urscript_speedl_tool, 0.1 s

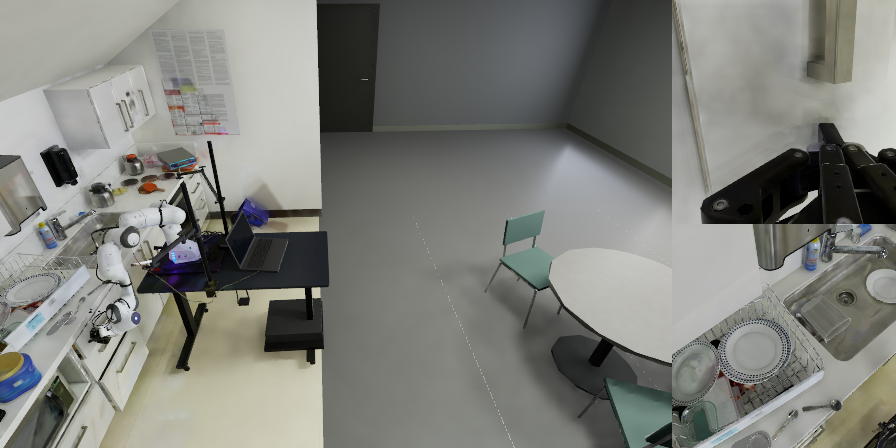R -1395 1674 1302, -87 49 -5, 49 87 -1, 0. Camera 1553, 0 56 83, 100 0 0

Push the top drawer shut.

speedl(in_tool([-0.002, -0.023, 0.039, -0.04, 0.01, 0.02]), a=5)
rq_move(254)
